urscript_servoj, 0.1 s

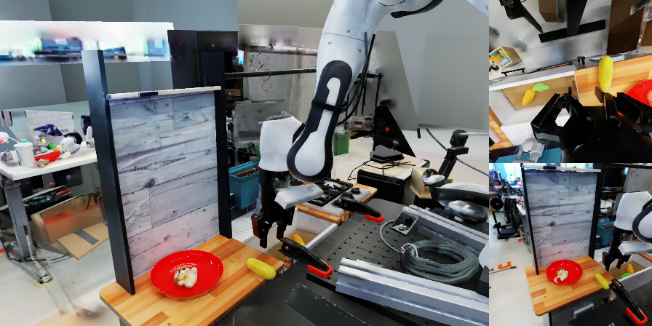R joints -23 53 12 -118 -45 168 36, 514 -33 163, 2 3 -100, 13 99 3, 59. Camera 34 590 635, 65 -70 -30, -73 -68 0
servoj([-0.4086, 0.9248, 0.2171, -2.0618, -0.7888, 2.9355, 0.6316])
rq_move(83)

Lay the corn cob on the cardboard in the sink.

servoj([-0.3284, 0.8642, 0.2007, -2.1296, -0.8171, 2.9323, 0.6789])
rq_move(84)
